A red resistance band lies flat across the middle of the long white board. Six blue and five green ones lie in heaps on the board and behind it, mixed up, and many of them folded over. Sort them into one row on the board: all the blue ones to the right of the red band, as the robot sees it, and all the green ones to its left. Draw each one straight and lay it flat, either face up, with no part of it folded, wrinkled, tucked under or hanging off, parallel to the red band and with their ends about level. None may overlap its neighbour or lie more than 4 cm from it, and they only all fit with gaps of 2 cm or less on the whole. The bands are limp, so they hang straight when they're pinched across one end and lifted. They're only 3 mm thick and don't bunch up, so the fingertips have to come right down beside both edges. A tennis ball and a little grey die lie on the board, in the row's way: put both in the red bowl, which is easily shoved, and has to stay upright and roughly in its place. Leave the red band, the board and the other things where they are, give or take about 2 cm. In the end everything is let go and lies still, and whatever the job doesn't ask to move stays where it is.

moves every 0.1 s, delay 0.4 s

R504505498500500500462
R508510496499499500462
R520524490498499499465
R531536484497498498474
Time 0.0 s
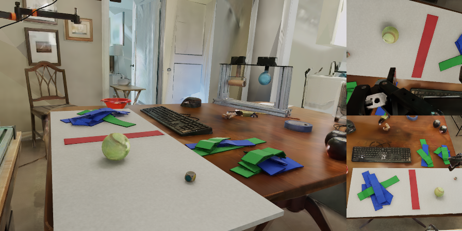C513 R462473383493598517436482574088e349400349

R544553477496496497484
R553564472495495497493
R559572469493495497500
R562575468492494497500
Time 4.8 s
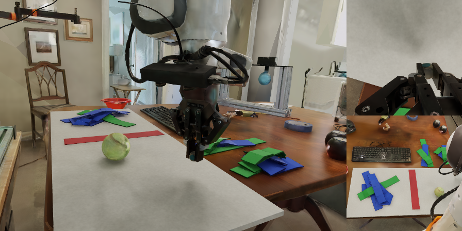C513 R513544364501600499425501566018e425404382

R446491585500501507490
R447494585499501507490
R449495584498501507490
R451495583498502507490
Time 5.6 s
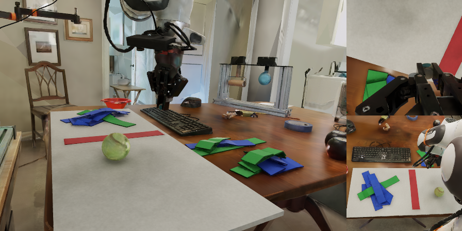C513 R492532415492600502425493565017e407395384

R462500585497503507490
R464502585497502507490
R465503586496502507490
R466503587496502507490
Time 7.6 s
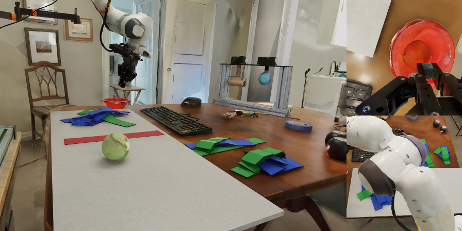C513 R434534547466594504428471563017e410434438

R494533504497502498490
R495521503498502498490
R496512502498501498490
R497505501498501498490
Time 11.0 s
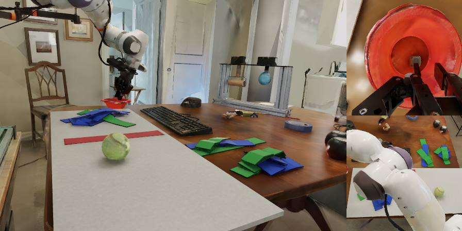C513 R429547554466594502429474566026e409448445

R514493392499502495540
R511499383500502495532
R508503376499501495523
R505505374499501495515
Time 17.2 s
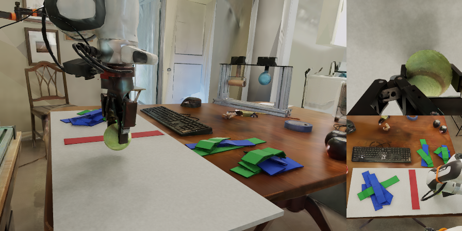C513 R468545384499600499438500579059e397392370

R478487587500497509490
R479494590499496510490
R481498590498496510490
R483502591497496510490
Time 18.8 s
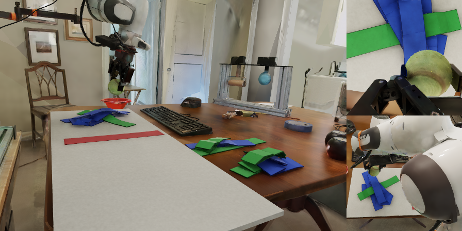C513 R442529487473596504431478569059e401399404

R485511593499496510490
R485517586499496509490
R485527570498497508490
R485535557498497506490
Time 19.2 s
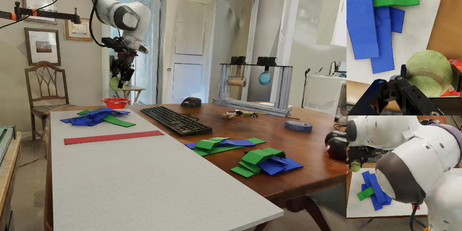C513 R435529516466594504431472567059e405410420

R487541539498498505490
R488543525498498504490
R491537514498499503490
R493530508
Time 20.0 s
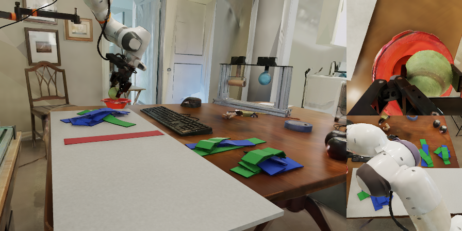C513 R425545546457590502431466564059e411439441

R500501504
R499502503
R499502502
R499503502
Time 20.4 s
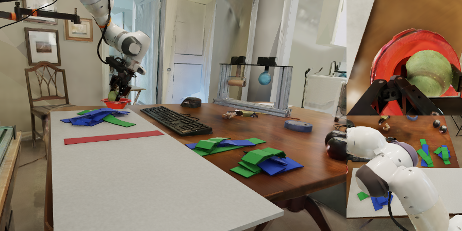C513 R424549547456590502432466564059e411442442

R500502501
hold
hold
R500499498
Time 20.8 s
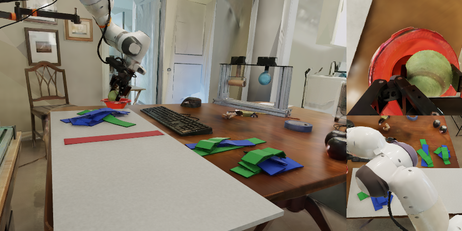C513 R424549547456590502432465564059e411443443

R500498497
R500498497
R500499497
R501499498
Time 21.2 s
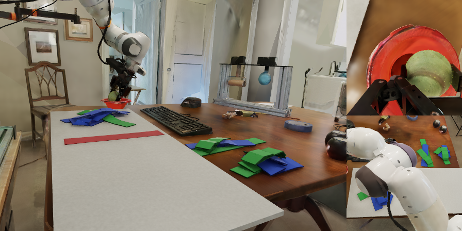C513 R424550548456590503432465564059e411444443

R501499498
hold
hold
hold
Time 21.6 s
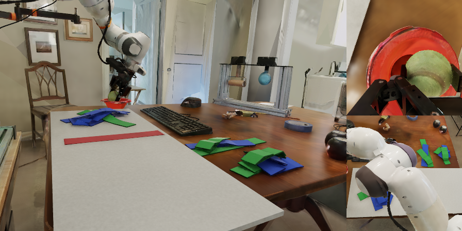C513 R424549548456590502432465564059e411444443

hold
R499499499500500500514
R499499499500500500510
R500499499500500500510
R500499499500500500505
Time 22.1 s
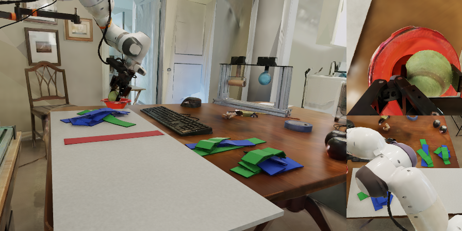C513 R424549548456590502432465564059e411444443

R500494499
R500489499
R501476497499500499500
R502466494
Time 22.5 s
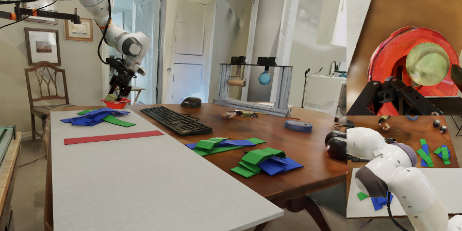C513 R424549548456590502432465564069e411444443

R507460481498500497500
R512459467498499495500
R519470443496499492500
R525481423494498490500
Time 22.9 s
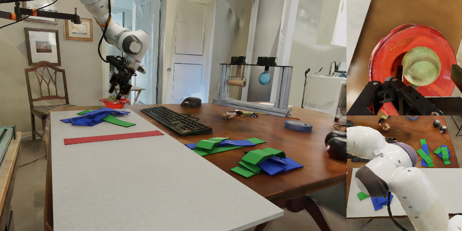C513 R424546548456590502432465564069e411442442

R529491407494498488500
R531498400495497487500
R529503399496497487500
R526506401497496487500
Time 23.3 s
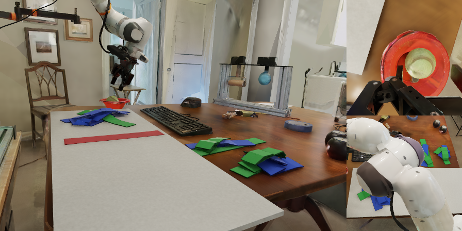C513 R429534541459591500431469566069e409432437

R520513415498496489500
R515520429499495490500
R508532452500495493500
R504541470501495494500
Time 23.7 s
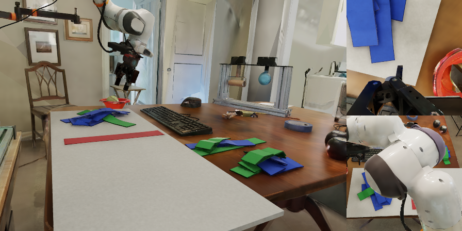C513 R441533516469595494429482568069e407417427

R501545485501495495500
R502547494501495496500
R502541500501494497500
R502535504502494498500
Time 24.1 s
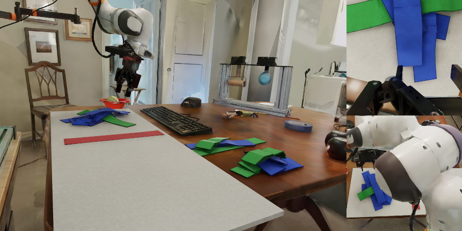C513 R446539496476597491429489569069e405409419

R502525506502495498500
R502517508503496498500
R502511508503496498500
R501508509503496499500
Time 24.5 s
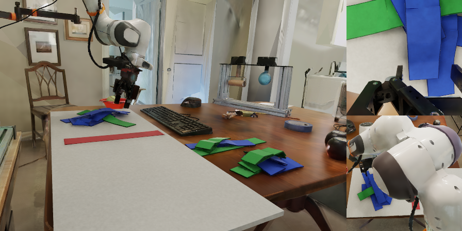C513 R446550492478597489428491569069e406411421

R501507508503496499500
R501507508503496499500
R501507508503496499500
R501507508503496499500
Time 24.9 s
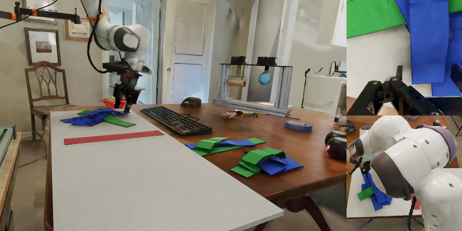C513 R447553491479597489428492569069e407413423

R501507506502496499500
R501505503501497499500
R502503501
R502501500
hold
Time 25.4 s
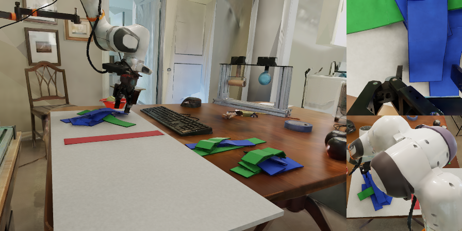C513 R446554493479597491426491567069e407413423

hold
hold
hold
hold
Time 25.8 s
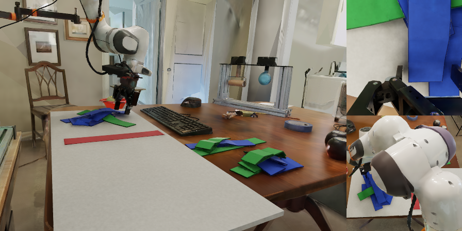C513 R447555493480598491425491566069e408414424

hold
R500500500500501500467
R500500500500501500467
R500500500500501500469
R500500500500501500479
R500500500500501500487
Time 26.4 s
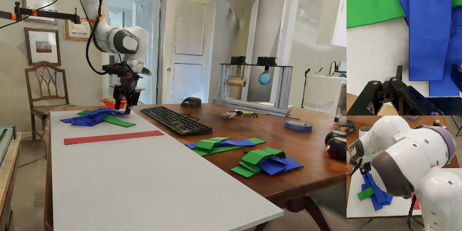C513 R447555493480598491425491565068e408414424

R500500500500501500487
R500500500500501500487
hold
R500497500
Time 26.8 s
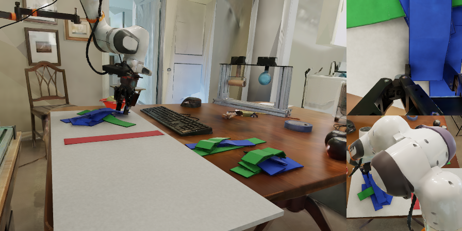C513 R447555493480598491425491565049e408414424

R500494500
R498485498
R497477496500501499490
R493463491500502498490
R489451485500503498490
R482438477499504497490
R477428470499505496490
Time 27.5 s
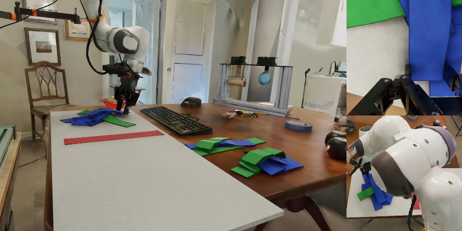C513 R447555494481598491425491566049e408413423

R471418464499506495490
R468411460500507495490
R464406456501508495490
R463405453501509494490
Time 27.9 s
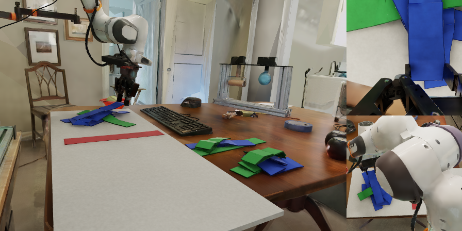C513 R447543493483598493428492568049e405408417

R464407450501510494490
R466411449501511494490
R475420448501515495490
R483429448501519495490
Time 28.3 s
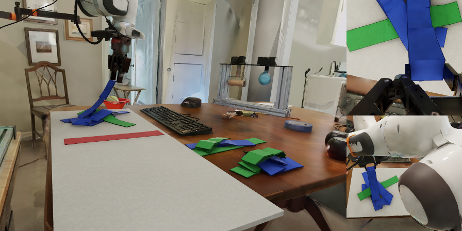C513 R440515486490599495434496575049e394395396

R497442447501525495490
R508451445500530496490
R523464442500537497490
R533473442499543498490
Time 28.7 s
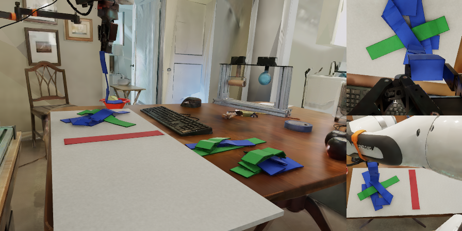C513 R435492476495600498443499582049e386390375

R546484440499550499490
R555493439499554500490
R563499439499558501490
R567503439499560502490
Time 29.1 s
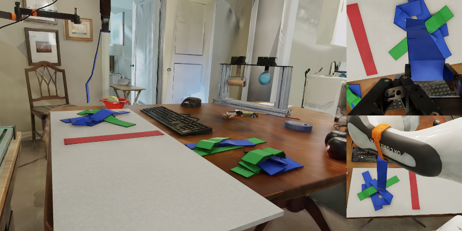C513 R440476463499600501474499596049e379391361

R570503442499562502490
R574503446499562501490
R577503449499562501490
R580504451499562501490
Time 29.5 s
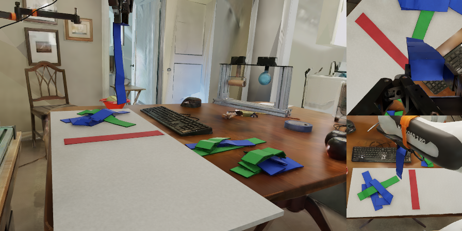C513 R459473445501600501531499595049e375391359

R582504452499563501490
R583505452499563501490
R583505453500563501490
R584504454500563501490
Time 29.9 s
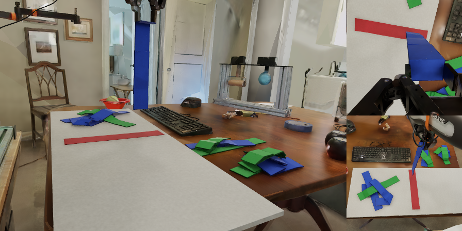C513 R481474426501600501583499556049e378390363

R581507457501560502490
R578509460502558502490
R568516465502551502490
R560521469502546502490
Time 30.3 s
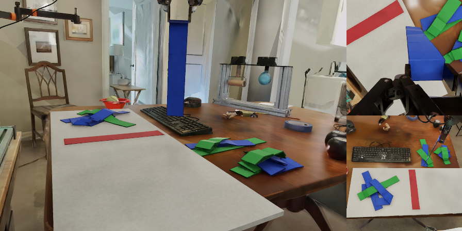C513 R505475409502600499600498493049e391391371

R547527475502539502490
R539531479502533502490
R524534482502525501490
R513535484501519501490
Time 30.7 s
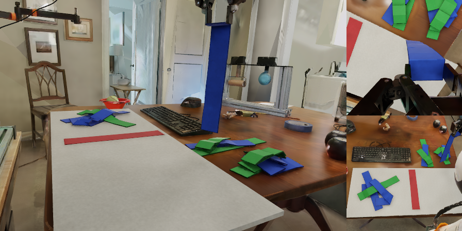C513 R526478394502600498579497438049e407394377

R495535486501512501490
R481534488502507501490
R465531486502503501490
R454527483502502502490
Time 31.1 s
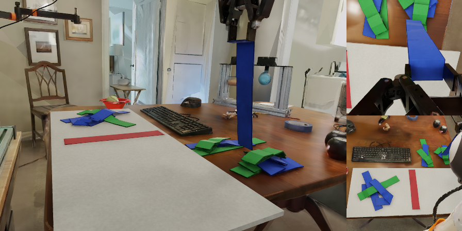C513 R537488385500600498554498416049e418399380

R441520479501501503490
R431516475500500504490
R426516474499499505490
R423517473499499506490
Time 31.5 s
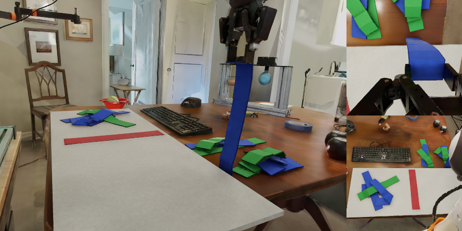C513 R534500379498600496547498412049e419400380

R423523474498499507490
R423528473498499508490
R426535474498499508490
R429540474498500507490
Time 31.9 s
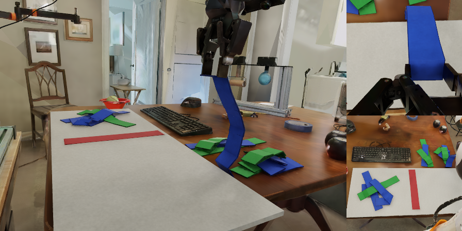C513 R518507370491599493546498411049e412396376

R433544476498500506490
R437546477498499505490
R441546479499499504490
R445546481499499503490
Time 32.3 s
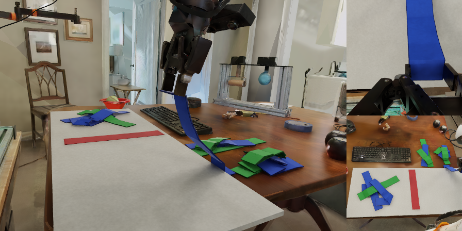C513 R498516360481598489547499412049e405394372

R452544483
R458544484500500502490
R465540486
R471537487
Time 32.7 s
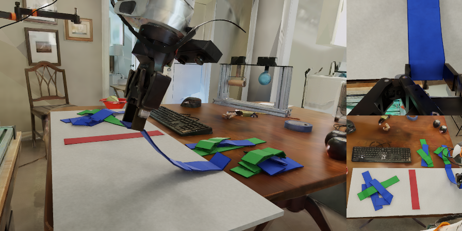C513 R480531352475596485547499412049e404393370

R477531489
R481527490
R486520492
R489516493
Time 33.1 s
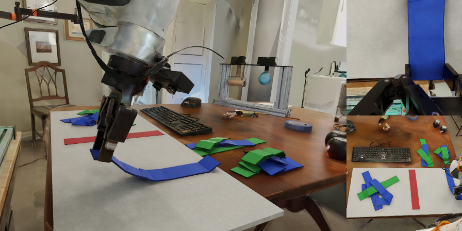C513 R469544347473595485546499411049e407394370

R492510495
R493507496e504502507
R494504497e502501506
R495503499
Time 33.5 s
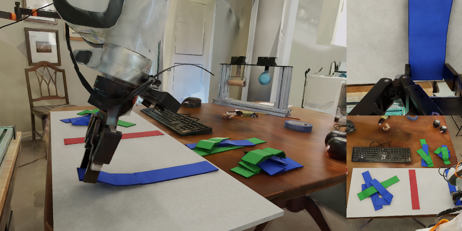C513 R464551345472595484545498411049e412396371

R496502502
R496502503
R496502503
R496502503
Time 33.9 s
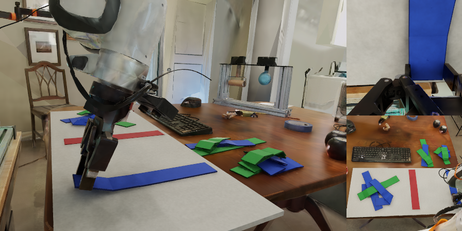C513 R463553343472595483546498411049e413397372

R497501503
R498501502
R499500502
hold
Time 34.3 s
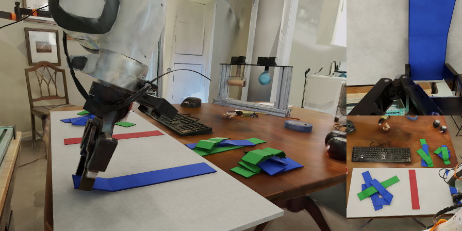C513 R463553343472595484546498411049e414397373

hold
hold
hold
hold
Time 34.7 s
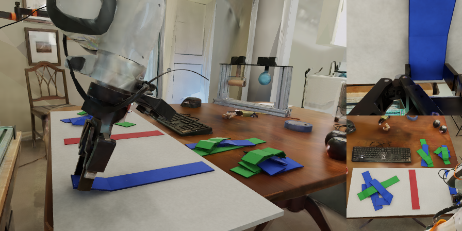C513 R462554344472595485547499412049e414397373

R500500500500500500514
R500499500500500500509
R500499500500500500509
hold
R500494500501499499500
R500489500
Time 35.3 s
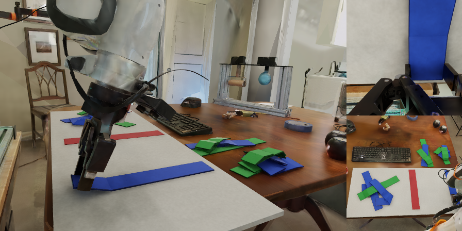C513 R462554344472595485547499412053e413397373

R499479505503495500500
R498470511505492500500
R493465528510486502509
R490462543515482503509
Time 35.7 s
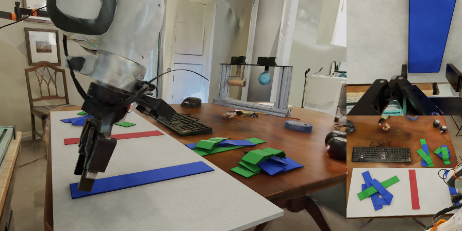C513 R462554344473595485547500412058e413396373

R486470564521478504507
R484478581526476504500
R482486592528474503500
R481491595529472503500
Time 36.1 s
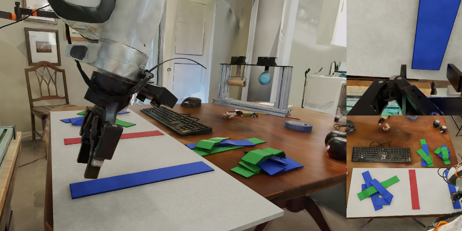C513 R463548348474596488555505417063e407394370

R480493595528471501500
R480494594528471499500
R474494590523471496500
R469495587518471492500
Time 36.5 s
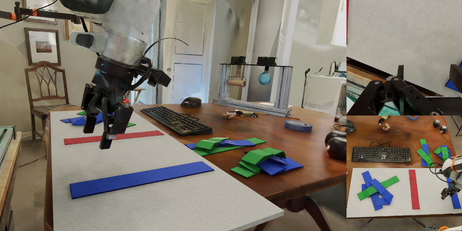C513 R460543371472596506573525437067e398392368

R461495583510471487500
R454495581504470483500
R446495578499470481500
R442494577496470480500
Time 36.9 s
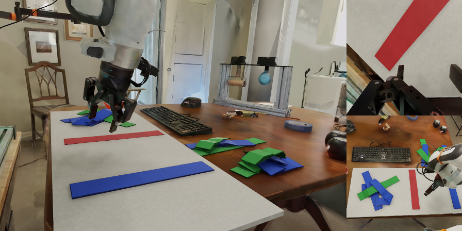C513 R453542403469592524590536475067e397391372

R441494574493470481500
R442495572490470481500
R447499567489472483500
R452503564489473484500
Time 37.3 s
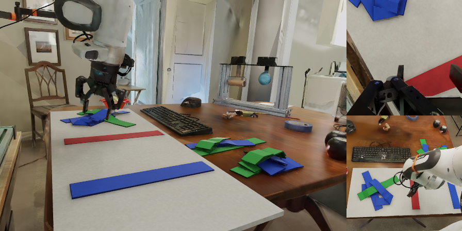C513 R441543425477596518597522503067e392391374

R464515554490479488500
R473526546491484491500
R485536532493491495500
R493542522495495497500
